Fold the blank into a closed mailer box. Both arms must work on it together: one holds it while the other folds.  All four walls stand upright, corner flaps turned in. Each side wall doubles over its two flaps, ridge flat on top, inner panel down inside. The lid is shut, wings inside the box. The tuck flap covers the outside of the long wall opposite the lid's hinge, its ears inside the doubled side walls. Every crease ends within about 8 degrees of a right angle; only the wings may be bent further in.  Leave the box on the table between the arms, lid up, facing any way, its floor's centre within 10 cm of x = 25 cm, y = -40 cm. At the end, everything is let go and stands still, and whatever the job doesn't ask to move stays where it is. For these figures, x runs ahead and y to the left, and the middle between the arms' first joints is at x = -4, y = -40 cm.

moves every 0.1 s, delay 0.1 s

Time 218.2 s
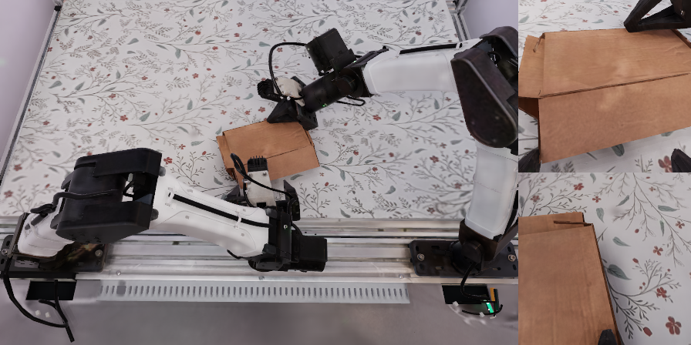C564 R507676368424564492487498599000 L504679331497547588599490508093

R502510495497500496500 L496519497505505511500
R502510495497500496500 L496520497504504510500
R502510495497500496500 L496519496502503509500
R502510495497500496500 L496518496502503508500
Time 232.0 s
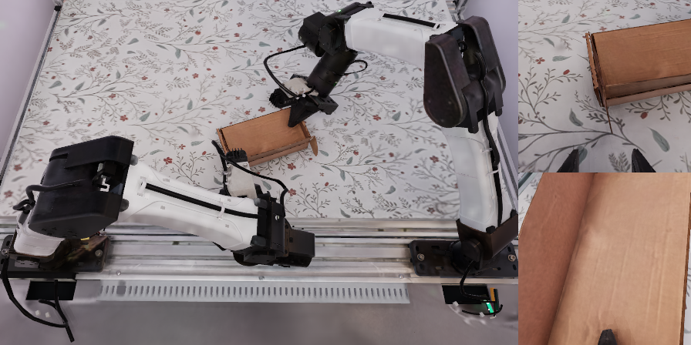C564 R519678366453578459444509582000 L492673328485556581598501518038

R486500510506499508500
R486500509506499508500
R486500509506499507500
R486500509506499507500
R486500509506499507500
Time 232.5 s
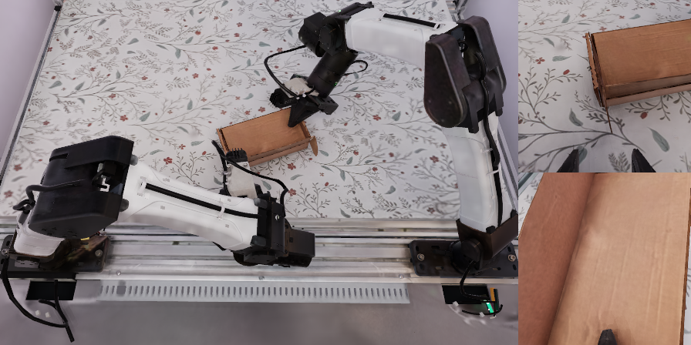C564 R519678366452578459444509582000 L492673328485556581598501518038

R486500509506499507500
R486500509506499507500
R486500509506499507500
R487500509506498507500
R486500509506498507500
R491497506504499505538 L500500501500500500463
R494495504503500503538 L500500501500500500463
R493490505503500503530 L500500500500500500478
R489487512507499506500
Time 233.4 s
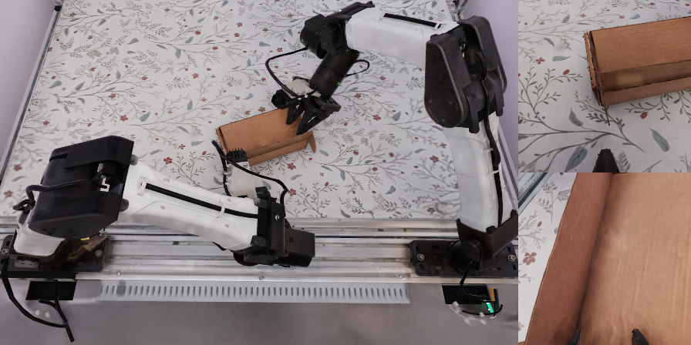C564 R520677364454577456444514582036 L492673328485556581598501518000

R488478513508499506500
R488469514508499506500
R487457513508500506500
R485445513507500509500
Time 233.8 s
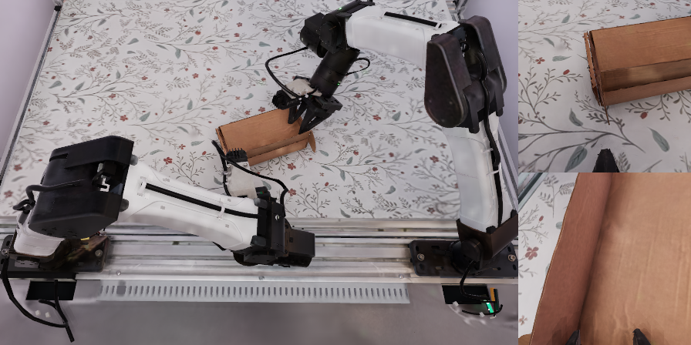C564 R522676365458580456444515581037 L492673328485556581598501518000

R485434510506500511500
R486427507505500512500
R487437505504500512500
R492448503506508514500 L495496500497500494500
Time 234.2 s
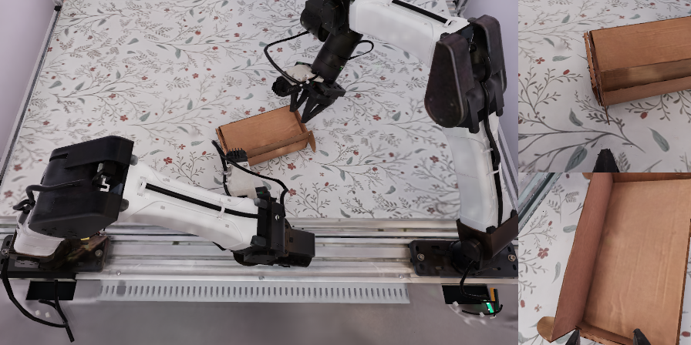C564 R522667366460581458444515581037 L492673328485556581598501518000

R497459501507516517500 L489492499495500489500
R501461501510523519500 L484488497493501484500
R498452512516528524500 L484479497492501479500
R493448522520531527500 L489476498491502476500
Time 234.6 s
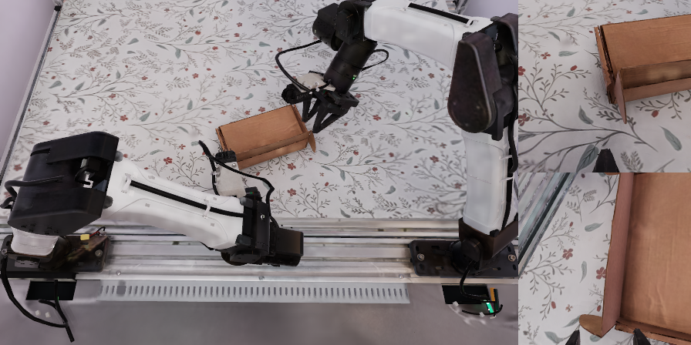C564 R529667359459581459454521586037 L487673327488560579598495518000

R491451524519531528500 L490480500490502476500
R491455524518530528500 L491487506490502478500
R491455524518530527500 L493491510490502479500
R491454523518529527500 L496494515491502479500
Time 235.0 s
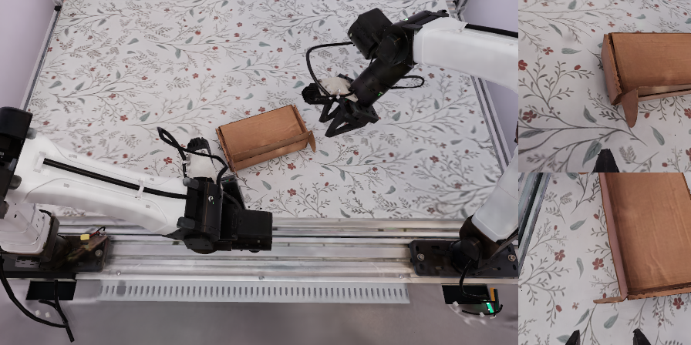C564 R536665356445581481481510598037 L482667328502566575595476519000

R491451522519529527500 L499495518491503478500
R490452520520529526500 L501496520491504477500
R489453519520529525500 L503495521491504477500
R487454517520529524500 L505494521492505476500
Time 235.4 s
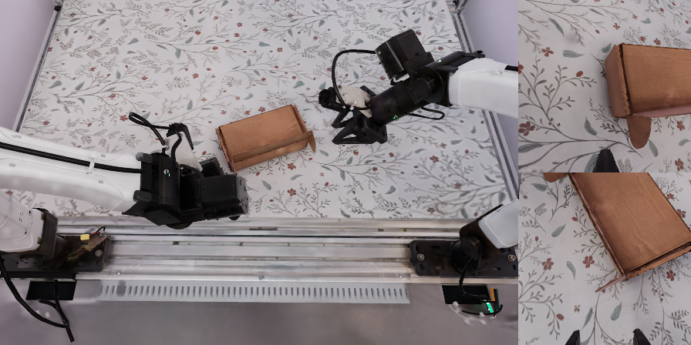C564 R541666354437577503510503599037 L477667334513571569590462523000

R484453515520528524500 L507493520492506476500
R481452511521527524500 L508494519493506476500
R481452509520528525500 L511493519493507476500
R482451509520528525500 L517497520494507477500
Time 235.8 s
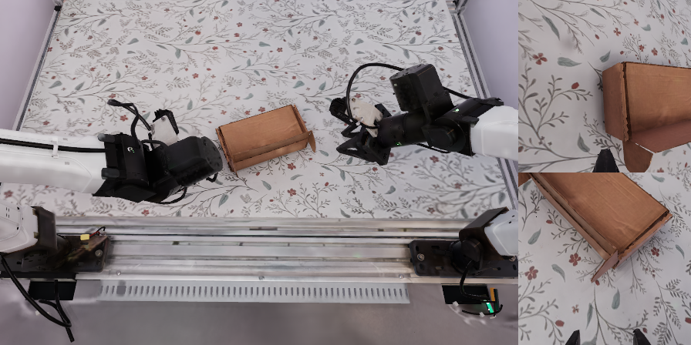C564 R544668350438574527537496593037 L474667341525573564581448527000

R483450509520529526500 L522500521495507479500
R484449509520530526500 L526502522496507480500
R484449507519531527500 L529504522497507480500
R485450507518531528500 L523503514498507485500
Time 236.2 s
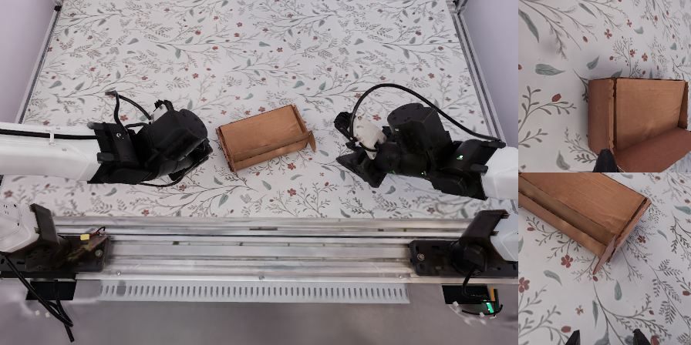C564 R545670345445568549558489581037 L476669349537572559572438530000

R486451507517532529500 L518498507500506488500
R483460508516532530500 L515492501502506491500
R479467509515529530500 L512492500503504493500
R477471510512524528500 L508494500502503494500
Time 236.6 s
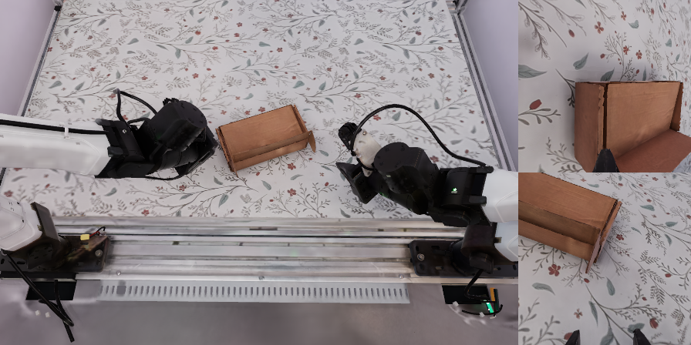C564 R545670342456558569576483562037 L480671351544570556568434530000

R476472512510519528500 L507495500502503495500
R473468512509514529500 L505496501502503496500
R468465511509510530500 L504495501502502497500
R468470508507507527500 L503495502
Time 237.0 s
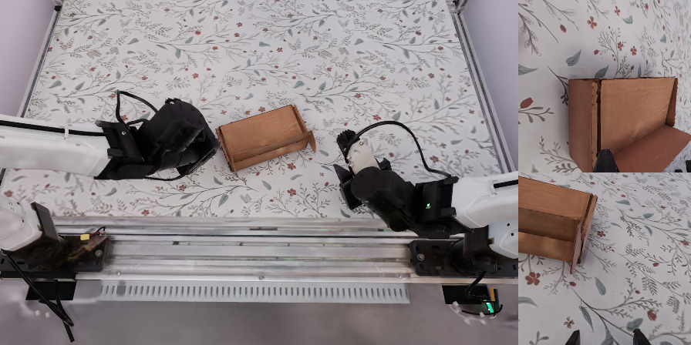C564 R546675343469552580586481546037 L481671351547568556567431528000

R468471506506505526500 L501496502
R467470505506504525500 L500498501
R466470505506504525500 L499499501
R465471504505503524500
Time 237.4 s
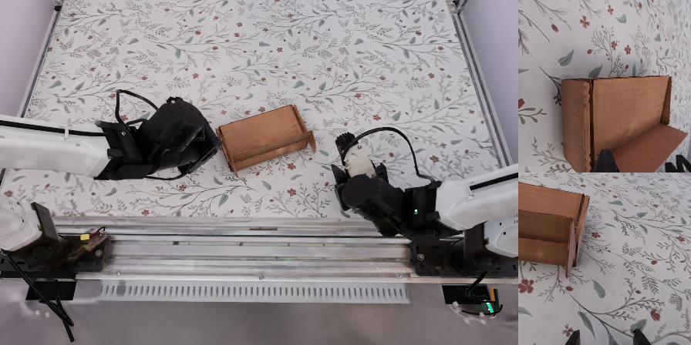C564 R545677343473548583590481540037 L482670351549567556566430526000

R465469505505502524500
R464466505504501525500
R464463505504500525500
R464463504504499524500
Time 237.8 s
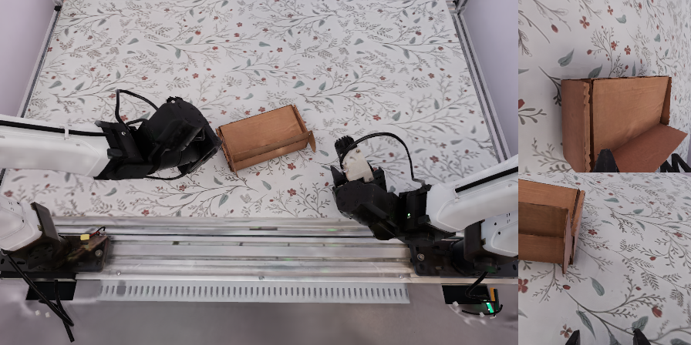C564 R545679343475547585591481537037 L482670351549567556566430526000

R465464504503499523500
R465465504503498522500
R469467503503498521500
R477475502502498517500
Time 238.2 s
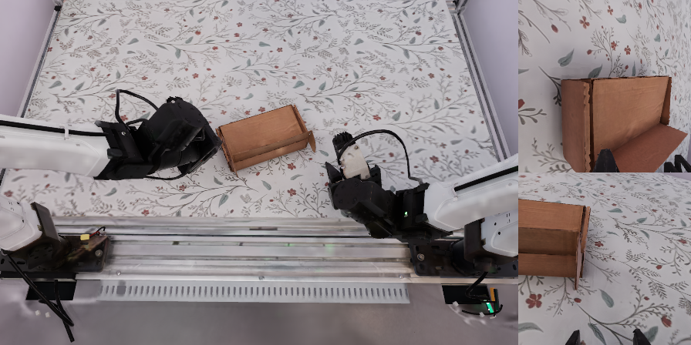C564 R541675344472544586592488536037 L482670351549567556566430526000

R485483500501498512500
R490490500501499508500
R493495500500499504500
R496499499
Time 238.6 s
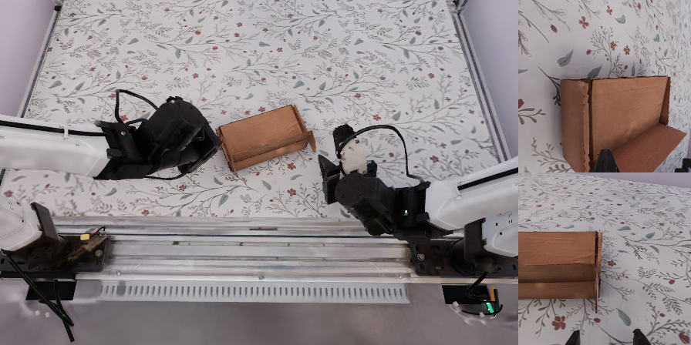C564 R537670344467538586593498536037 L482670352549567556566430526000

hold
R500502499
R501502499
R501502499
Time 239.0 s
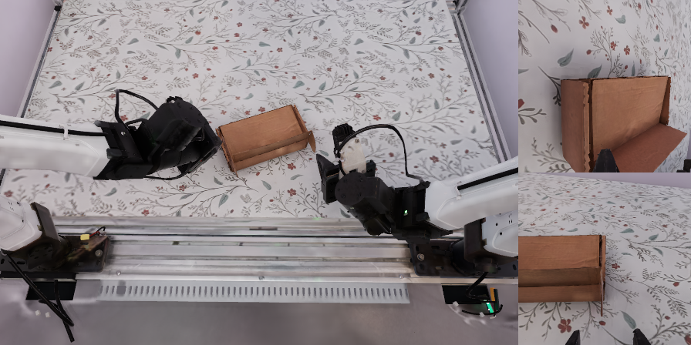C564 R536669344466538586593500537037 L482670351549567556566430526000

R501502500
R501502500
R501502500
R502502500
R501502500
hold
R499504503 L498502501
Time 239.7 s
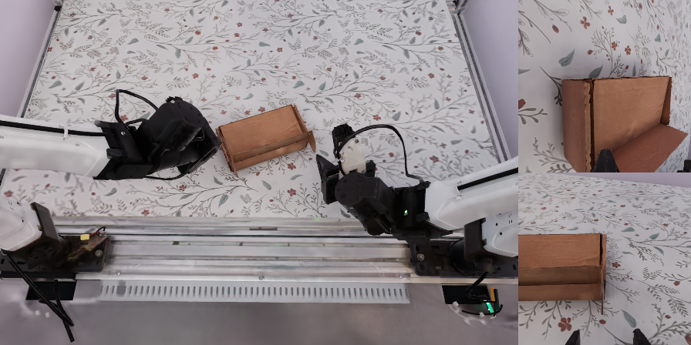C564 R536670344466538586593500537037 L481670351548567556566430527000

R497506506499501500500 L496505502
R495508508 L496507502
R493509510498502500500 L498507502
R493508512498503501500 L503505501
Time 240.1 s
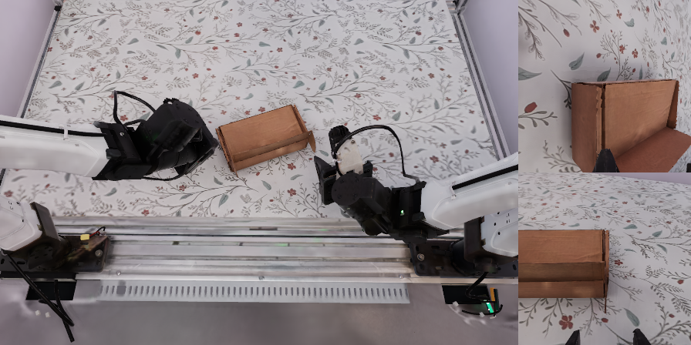C564 R535672344466540585593499538037 L479672352547568556567431528000

R493506514499504501500 L506505501501502498500
R495506514499503501500 L507506501
R497507514 L507508501
R498506514 L506510501
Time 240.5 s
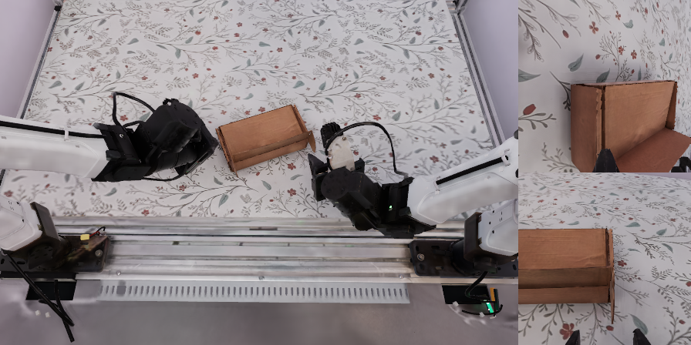C564 R532673347468541585593499536037 L480672352548567557566430528000

R497505514 L506511501
R496504514 L505510500
R496503514 L504510500
R496503514 L503510499
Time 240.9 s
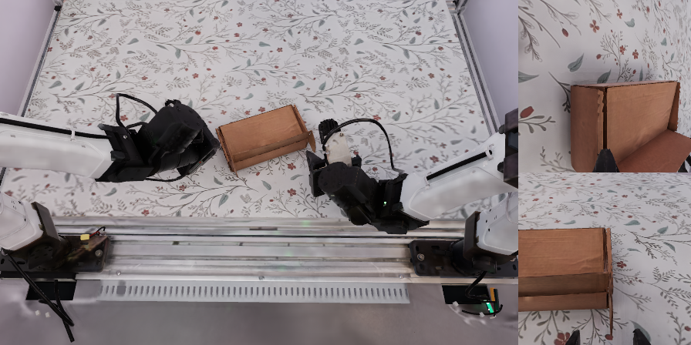C564 R532675350468542585594500535037 L480673353548567557566430528000

R496503513 L502510499
R497502511 L502509499
R498502511 L502509499
R498502512 L503509499
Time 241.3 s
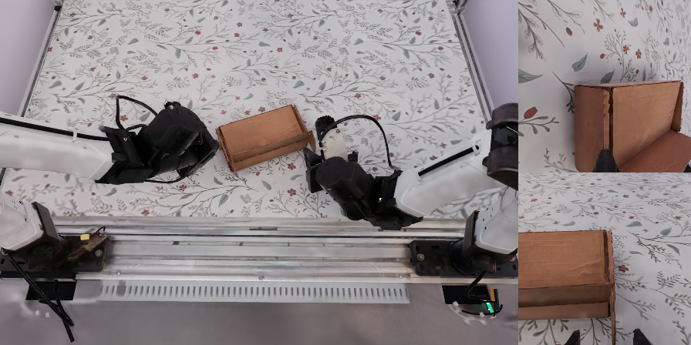C564 R530676352468542585594500535037 L480674352548567557566430527000

R499503511 L502509499
R499502509 L502510499
R500501507 L502509499
R500500506 L502508499
